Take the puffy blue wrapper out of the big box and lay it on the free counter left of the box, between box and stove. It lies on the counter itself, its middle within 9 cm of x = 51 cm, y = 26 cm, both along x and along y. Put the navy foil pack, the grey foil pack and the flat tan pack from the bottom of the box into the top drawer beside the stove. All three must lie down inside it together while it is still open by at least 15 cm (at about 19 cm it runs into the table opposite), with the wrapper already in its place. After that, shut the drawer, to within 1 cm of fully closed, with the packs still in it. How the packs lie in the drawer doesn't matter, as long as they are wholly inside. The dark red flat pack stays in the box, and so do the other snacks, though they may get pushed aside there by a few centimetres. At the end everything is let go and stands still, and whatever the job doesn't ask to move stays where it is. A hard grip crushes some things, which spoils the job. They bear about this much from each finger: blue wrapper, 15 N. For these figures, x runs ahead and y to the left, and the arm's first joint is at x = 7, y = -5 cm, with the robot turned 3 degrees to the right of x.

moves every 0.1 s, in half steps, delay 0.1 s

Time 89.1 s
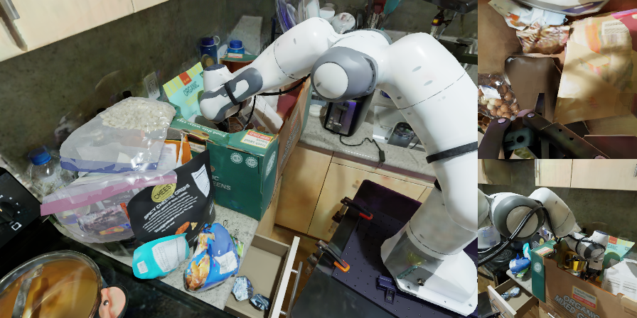C543 R479676452504600495431507573087e555554383

R549524450491498487491
R559520443489498487486
R569512437487498485492
R575506436488498483488
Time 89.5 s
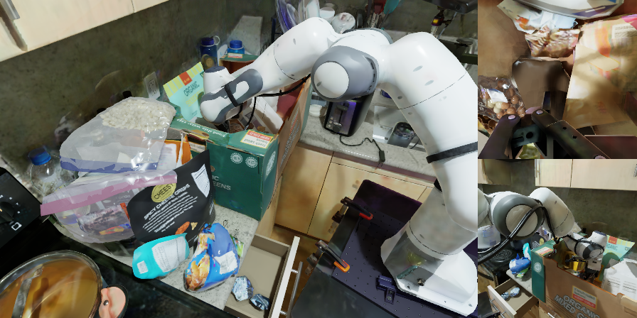C543 R480676450505600494431508572073e555553383

R586510428486498480493
R580512435486498480500
R574516442486500482500
R560510457488500483500
